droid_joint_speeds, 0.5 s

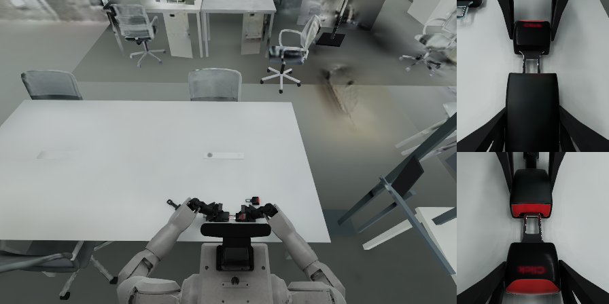R joints -6 -33 30 97 3 -17 60, 467 -65 18, 7 76 -64, 100 -8 1, 53. L joints 13 34 -36 -92 -2 12 66, 475 48 18, -6 -76 -64, -100 8 0, 51. Camera -43 25 1311, 62 -1 -79, 0 -100 1

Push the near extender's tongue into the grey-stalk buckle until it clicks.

[-0.03, 0.07, 0.05, -0.01, 0.05, -0.05, -0.02, 0.61, 0.00, 0.00, 0.00, 0.00, 0.00, 0.01, -0.01, 0.61]
